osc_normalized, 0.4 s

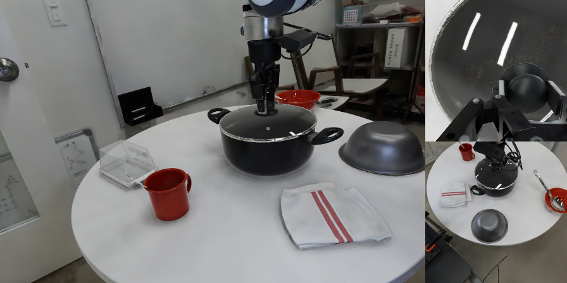R 635 -61 149, 0 0 -100, -18 98 0, 46. Camera 233 527 398, 65 -63 -42, -73 -68 -12

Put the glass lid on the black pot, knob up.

[0.012, 0.001, 0.011, 0.000, -0.004, 0.005, -0.56]
